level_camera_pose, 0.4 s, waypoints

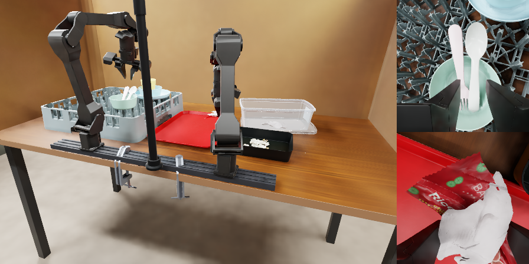R 90 321 1025, 0 100 5, 4 5 -100, 53. L -304 174 1089, -17 90 41, 98 20 -3, 23. Camera 404, 0 37 93, 100 0 0
R523580506500600505504505400053 L424544522483590541598520497023

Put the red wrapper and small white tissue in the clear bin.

R532557517502598518546515412049 L424544522483590541598520497024
